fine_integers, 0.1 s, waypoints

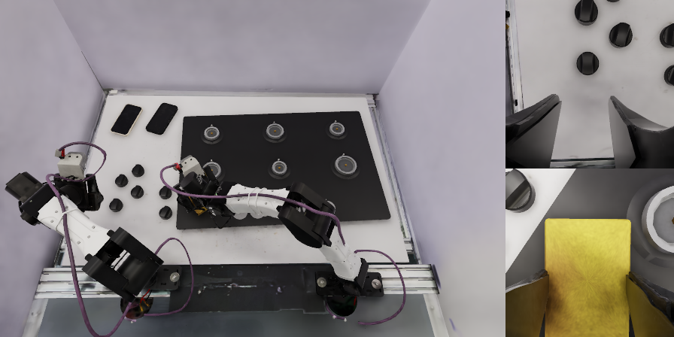R 268 179 54, 58 45 -68, 63 -78 1, 69. L 192 462 172, 71 -1 -71, 1 -100 2, 46. Camera -166 5 992, 50 -1 -87, 3 -100 2
26751,17909,5393,-25100,-8953,-11050,6945,19190,46249,17181,28891,210,11964,4576

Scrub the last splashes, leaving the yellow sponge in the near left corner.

22736,17002,3971,-25303,-9288,-11021,2822,19228,46281,17111,28944,288,11876,4628
